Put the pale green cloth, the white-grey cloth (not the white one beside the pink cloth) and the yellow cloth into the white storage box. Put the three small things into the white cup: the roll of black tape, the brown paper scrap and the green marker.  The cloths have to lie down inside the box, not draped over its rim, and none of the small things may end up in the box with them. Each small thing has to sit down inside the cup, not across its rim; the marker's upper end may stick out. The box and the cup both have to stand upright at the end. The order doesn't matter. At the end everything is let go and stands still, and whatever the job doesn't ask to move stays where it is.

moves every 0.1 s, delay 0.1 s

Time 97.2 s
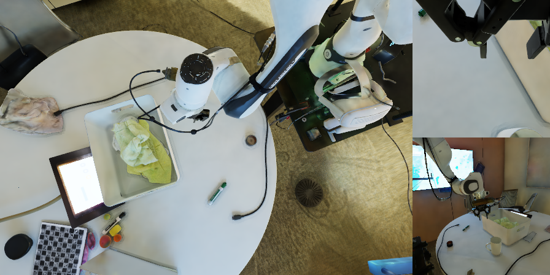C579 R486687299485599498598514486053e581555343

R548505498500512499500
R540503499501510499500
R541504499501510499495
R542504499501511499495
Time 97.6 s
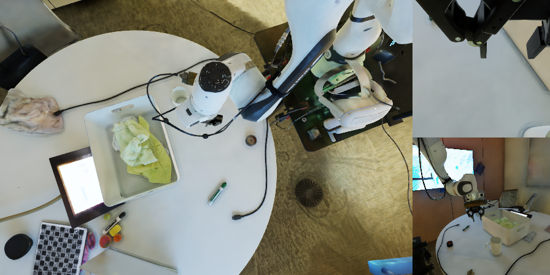C579 R497689296488599499597512478053e585553342

R546505498500512499500
R538503500501510500500
R540503499501510500500
R541503499501510500500
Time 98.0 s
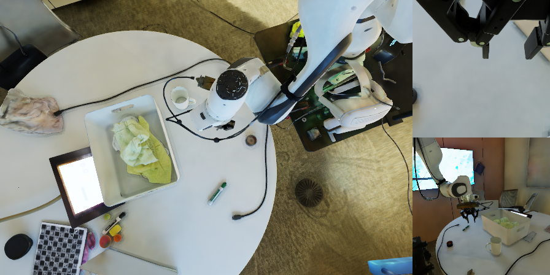C579 R509692294490599499595509470048e589551340

R546504498501511499500
R537502499501509500500
R538503499500509500495
R539504499500510500495
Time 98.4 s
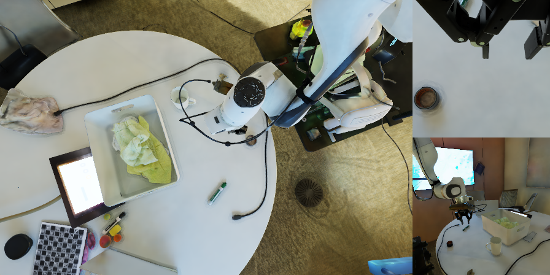C579 R520695291492600500593507463047e592549339

R544506498500511499500
R536503499501509499500
R537506498501510499500
R538508497500511499500
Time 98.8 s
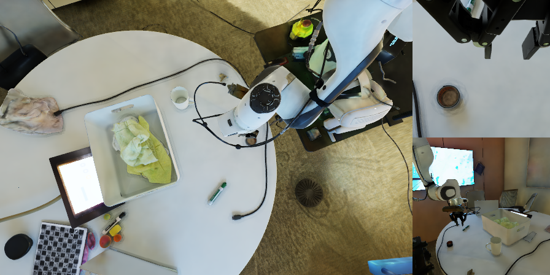C579 R531698289494600500590505456043e595548338

R543513496500512499500
R534510498500510499500
R534514497500511499495
R533519497500512499495
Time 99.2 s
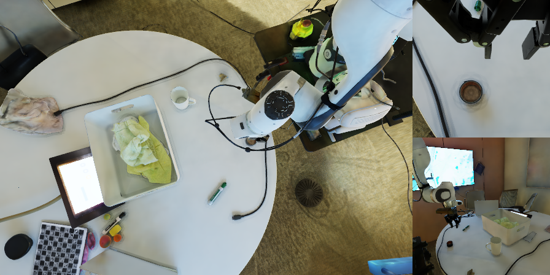C579 R543702287497600501586503448042e597548335

R532521496500511499500
R530526496500511498500
R524527497500510498500
R518525498500509499500
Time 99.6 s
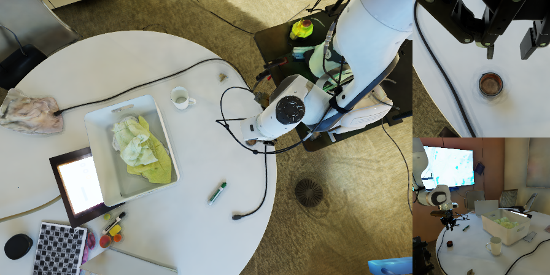C579 R552707285498600500582501442038e597549333

R513521499500507499500
R510518499501506500500
R508515500501506500500
R507513499501506500500
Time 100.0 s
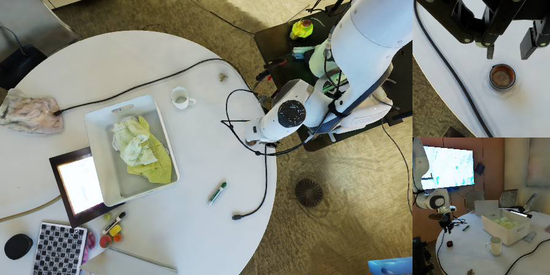C579 R556712284500600500579500438038e595552329

R506513499500505500500
R505512500500505500500
R505512500500505500500
R506512500501505500500
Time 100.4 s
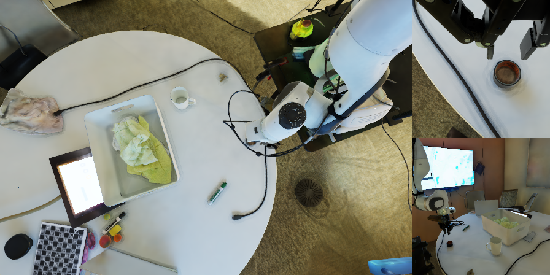C579 R557715284500600500577500437038e594553327

R505510499501504500500
R504508499501504500500
R501505500501503500500
R500504500501503500500
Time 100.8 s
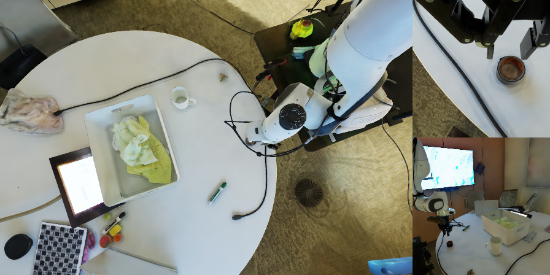C579 R559717284501600500576499436038e594554326

R499503500500503501500
R499503500500503501500
R499503500
R500503500
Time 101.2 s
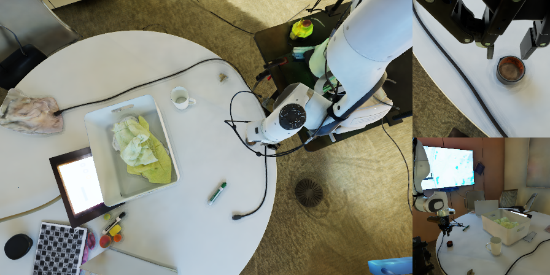C579 R559717284501600500575499434038e594554326

R500502500
hold
hold
hold
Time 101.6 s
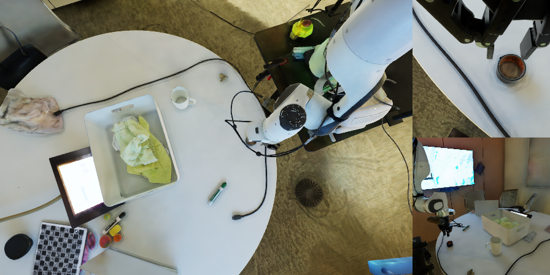C579 R559718284500600500574500433038e594555325

hold
R499511499
R500523499
R500532499
R500535499
R499533498
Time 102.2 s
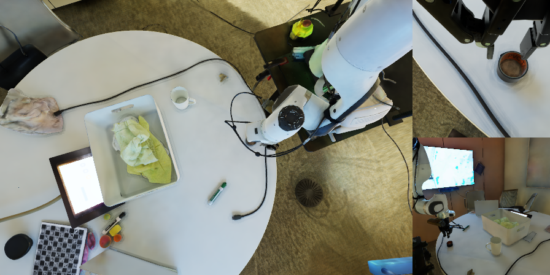C579 R559722284500600500574500433038e592558322

R498525497
R498519497
R498515497
R499512497
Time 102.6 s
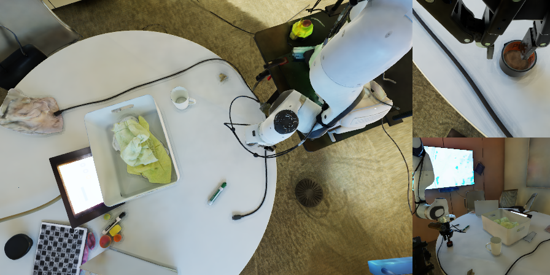C579 R559730284500600500575500433038e588564317

R499511498
R499510498
R499510499
R500510499
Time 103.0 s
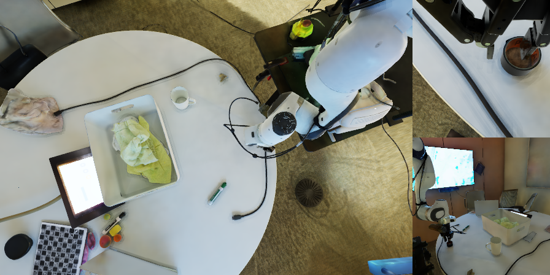C579 R559733284500600500575500434038e587567316

R500508499
R500505499
R500503499
hold
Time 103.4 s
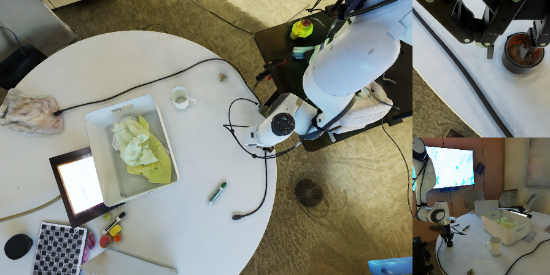C579 R559735284500600500575500434038e586568315

R500500499500500500461
R500500499500500500461
R500500499500500500465
R500500500500500500474
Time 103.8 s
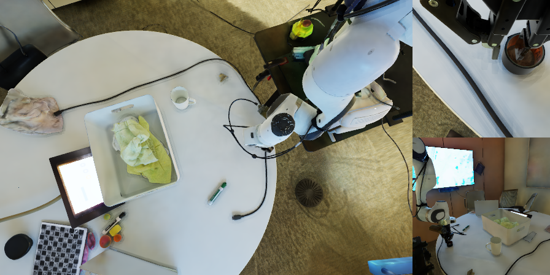C579 R559735283500600500575500434021e586569314

R500500500500500500483
R500500500500500500493
R500500500500500500494
R500500500500500500494
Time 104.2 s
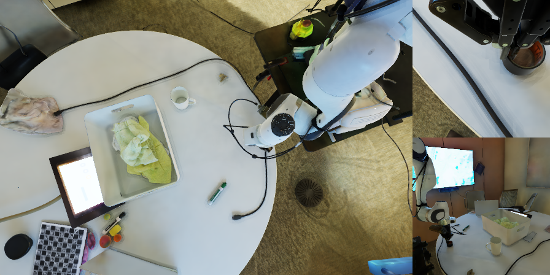C579 R559735283500600500575500434005e586568315

R500500500500500500494
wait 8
R497487502500501499494
R495473503499502499494
R485452509498504498494
R477433515498505497494
R465426527498505496494
R474440526499502496494
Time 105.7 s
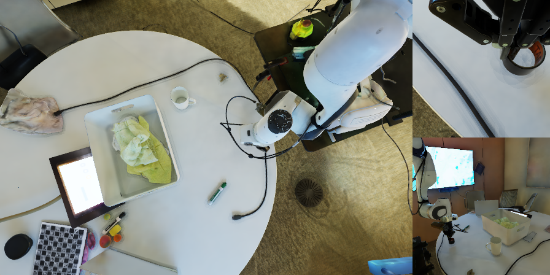C579 R553727283500600498571498430005e586563321

R470445532498502496494
R475458531499501496494
R474466530499501496494
R471470530499500496494
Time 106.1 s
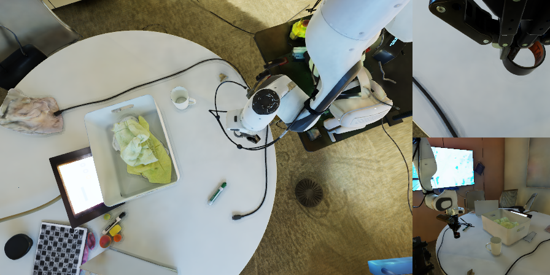C579 R541713290501600495568496426005e587554334

R478476522499499496494
R475477520498499496494
R472478520498500496494
R468477522498500496494
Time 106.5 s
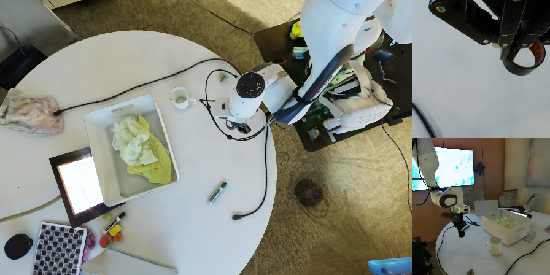C579 R531708297503600494566494425005e587552341

R473480519499500497494
R472481520498500497494
R471482520498500496494
R467482523498500496494
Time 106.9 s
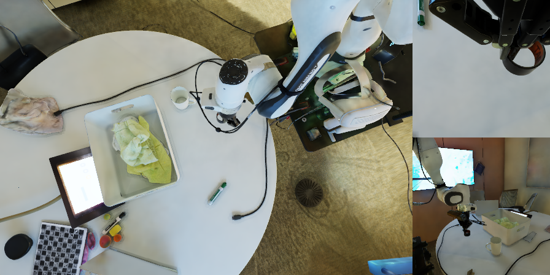C579 R521704303504600493563492423005e585552345

R472485519498499496494
R469488520498500497494
R467492520498500496494
R463494522497500496494
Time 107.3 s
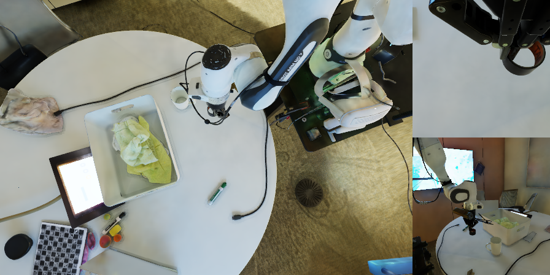C579 R512700309505599491561490421005e583552348

R468497519498500496494
R466499521498500496494
R464501521498500496494
R460501522497500496494
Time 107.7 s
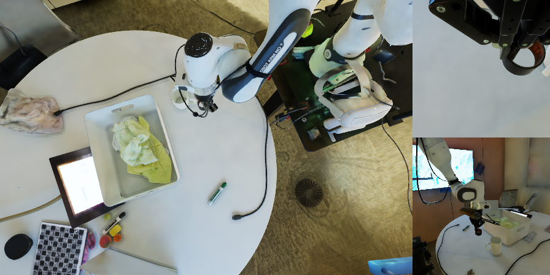C579 R502699315506599490559488420005e579555350

R467501518497500496494
R466501520497500496494
R465502520497500496494
R465501519497500497494
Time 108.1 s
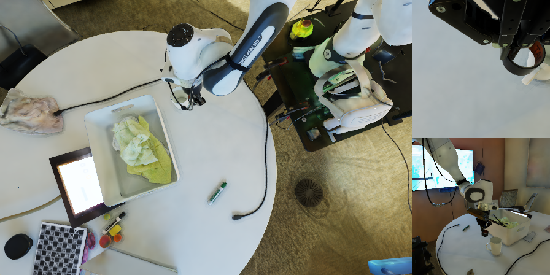C579 R492699321507599488556486418005e574559353

R467501518497499497494
R471501516497499497494
R476501513497499497494
R480500511497499497494
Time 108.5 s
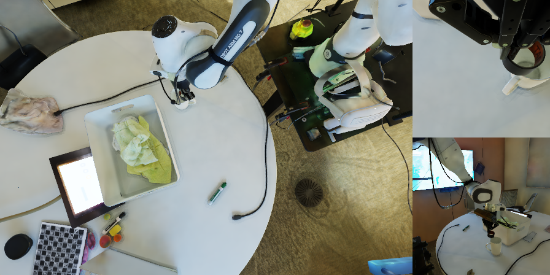C579 R482700326508599487555485418005e570563354

R484499509498499497494
R488498508498498497494
R489498508498498497494
R490498508498498497494
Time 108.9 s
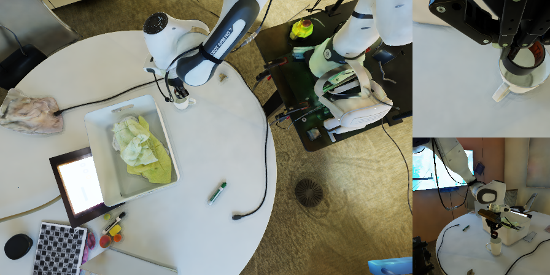C579 R478700328508599486553484417005e567566355

R492498508498498498494
R493498507498498498494
R494497507498498498494
R496497506498498498494
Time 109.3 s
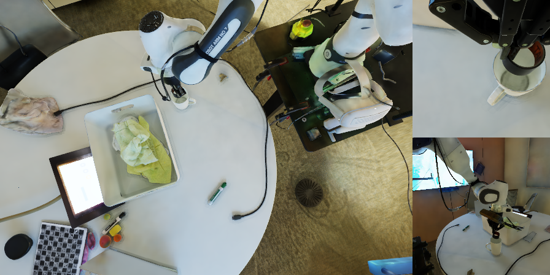C579 R475701330508599486553484417005e566568356

R498496505498498498494
R499497505498498498494
R500497504498498498495
R501496504498498498494
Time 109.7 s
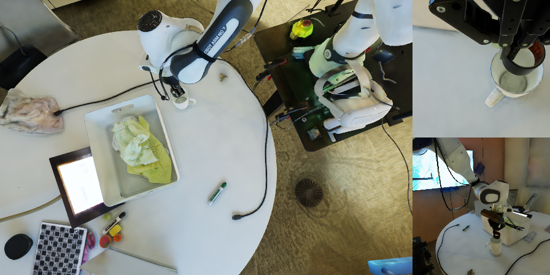C579 R474701330508599486553483417005e565568356

R501496504498498498494
R500496504498498498494
R500497502
hold
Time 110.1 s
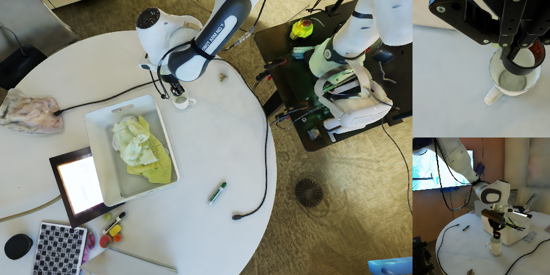C579 R474700331510598485554482418005e565568357

R500500497
R501501497
R501501498
hold
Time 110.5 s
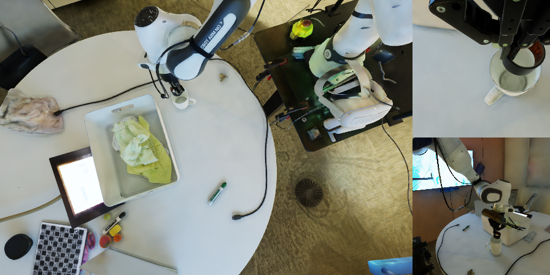C579 R474700331511598484554481418005e565569357

hold
hold
hold
hold
hold
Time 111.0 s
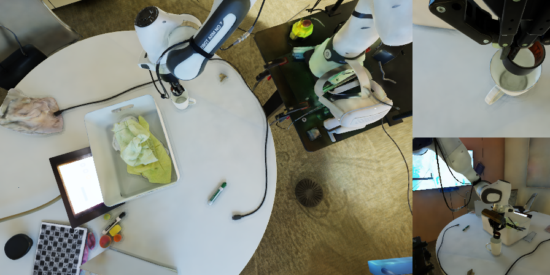C579 R475700331511598484554480418005e565569357

hold
R500510499
R500520499
R500533499
R498539499
R496536499
R495532499
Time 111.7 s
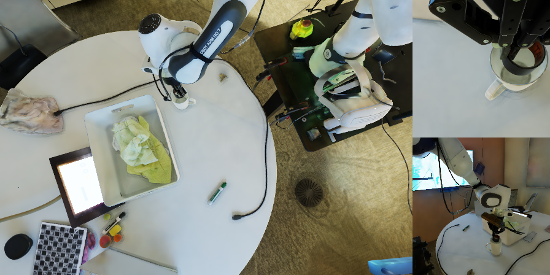C579 R476707331512598484554480418005e563572357

R494526499
R494521499
R494516498
R494514498
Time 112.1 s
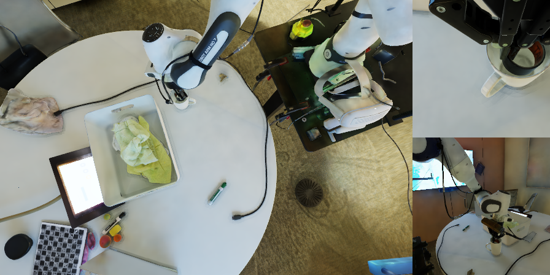C579 R476715331513598484553479418005e560577357

R494512498
R494512499
R495512499
R495512499
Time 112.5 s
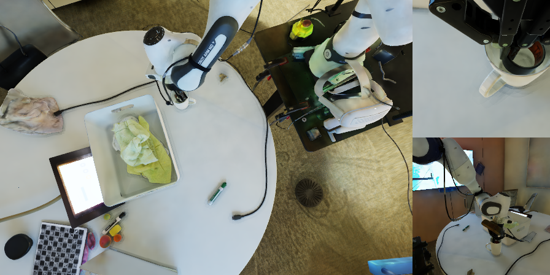C579 R476718331513598484553479418005e558579357

R495512499
R495509499
R495506499
R495504499
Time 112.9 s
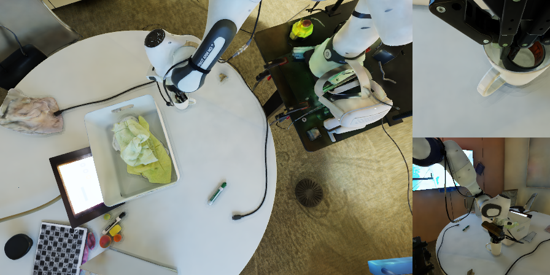C579 R476720331513598484553479418005e558580357

R496503499
R497502499501500502514
R498502499501500501508
R500501499501500501507
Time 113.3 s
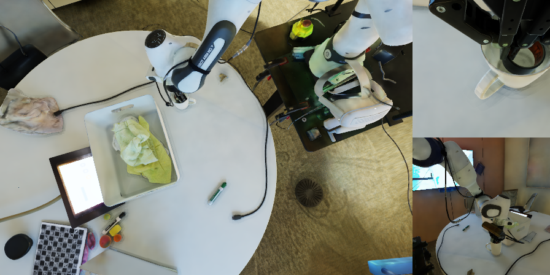C579 R475721331511598484554480418010e557581357

hold
R500500502
R501500503
R501500503
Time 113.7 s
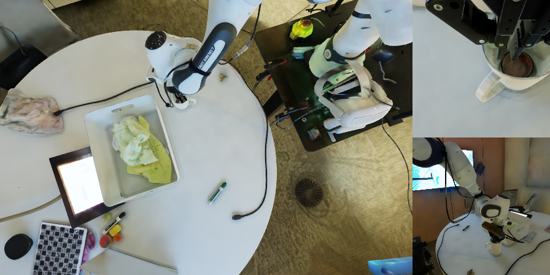C579 R475721330510598484554481418013e557581356

R501500501
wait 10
R501486501
R500472502
R499448503
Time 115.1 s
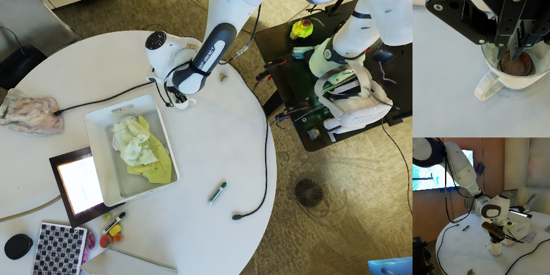C579 R474721331510598484554481418013e558580356

R501428504
R512421490499499499500
R523423477499498500500
R533447465499497501507
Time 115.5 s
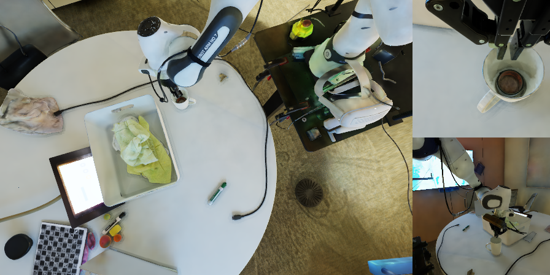C579 R471705330507598484555482418013e562573356

R539471458499497502507
R540489456499497503505
R530498468499498503500
R527500469499498503500
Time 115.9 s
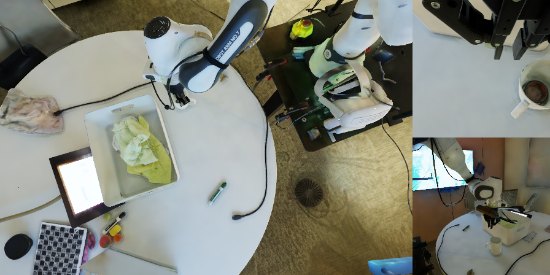C579 R479696317505598483558483420020e570563352

R524499469498498504500
R525497464498498505500
R522495469498499504500
R523494467498498504508
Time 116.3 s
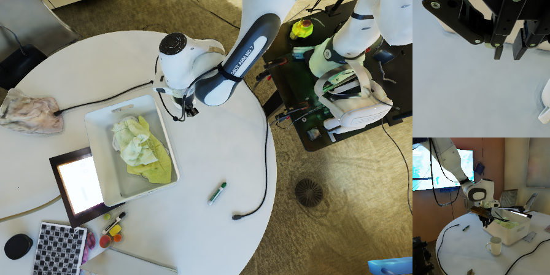C579 R485698307501598481561484422020e572562349

R523494466498498505508
R525495462498498505506
R522495469499498504500
R523495467499498504500
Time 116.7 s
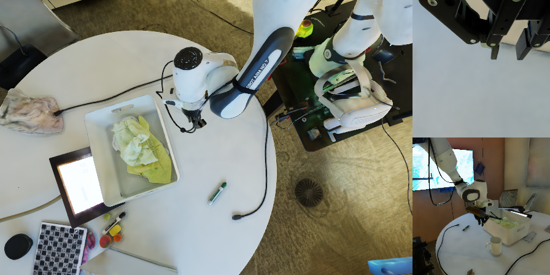C579 R491699296497598480563486424028e574560346

R523495465499498505500
R524495461498498505500
R521495468498498504500
R521495467498497504509
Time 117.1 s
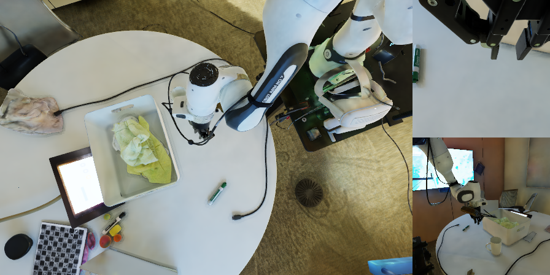C579 R497699285493597478565488425028e576560341

R521495467499497504509
R523496462499497505506
R520496468499498504500
R520497467499498505500
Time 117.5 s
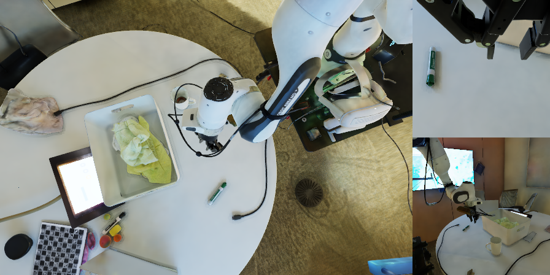C579 R502700275490597476567489427037e578560337

R519499467499497505500
R520500464499497506500
R516501470500497505505
R516506469500497505509
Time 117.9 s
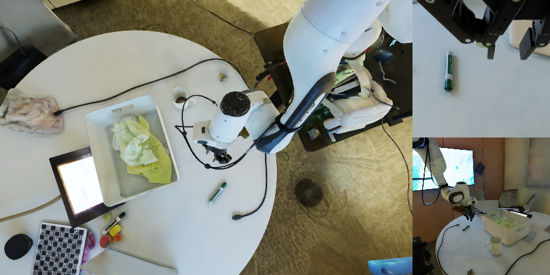C579 R509700264486596474569491428037e581560332

R516511467500497505508
R517516463499496506500
R513515469499496505500
R513520469499496505500
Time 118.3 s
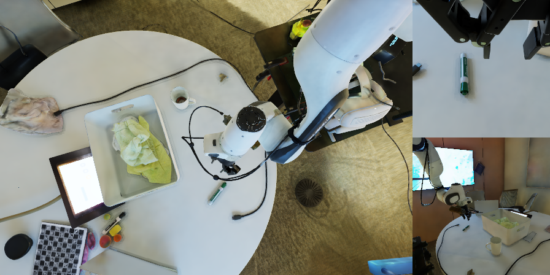C579 R515702254482594473571493430046e583562325

R511524468499496506500
R509526467499497506500
R508529467499497506507
R505529470499497505507
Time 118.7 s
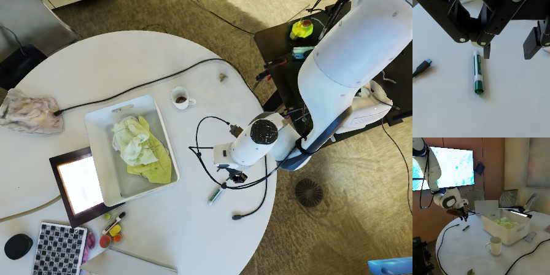C579 R520707247478593471573496432046e585566318

R502527475499497504505
R498522480499497503500
R497518483499498503500
R496515485499498503500
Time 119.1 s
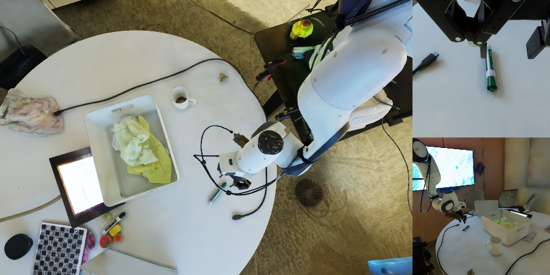C579 R523714241475592470575499434053e585572312

R497513486
R499513486
R499512487
R498510489
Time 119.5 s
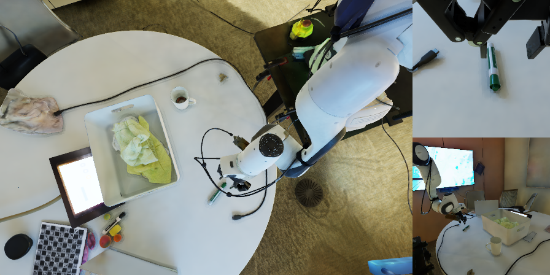C579 R523717240474592470575500434053e585575309

R498510489499499501500
R498510489
R498509490
R498507490
